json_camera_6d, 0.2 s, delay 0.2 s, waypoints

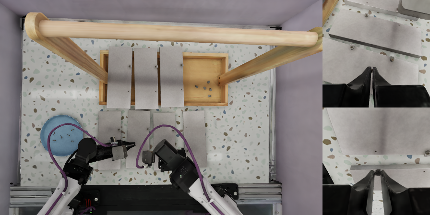R 60 196 825, -21 6 98, 1 -100 6, 10. L -116 150 813, 91 -16 38, 23 96 -14, 5. Camera 900, 5 -1 -100
{"right": {"position": [0.060, 0.196, 0.825], "rotation": [-0.978, -0.024, -0.209, 0.012, -0.998, 0.060], "gripper": 0.010}, "left": {"position": [-0.116, 0.150, 0.813], "rotation": [0.347, -0.217, -0.912, 0.228, 0.963, -0.143], "gripper": 0.005}}

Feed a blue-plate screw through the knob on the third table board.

{"right": {"position": [0.057, 0.204, 0.833], "rotation": [-0.965, 0.102, -0.240, -0.110, -0.994, 0.020], "gripper": 0.004}, "left": {"position": [-0.087, 0.184, 0.805], "rotation": [0.261, -0.046, -0.964, -0.002, 0.999, -0.048], "gripper": 0.000}}
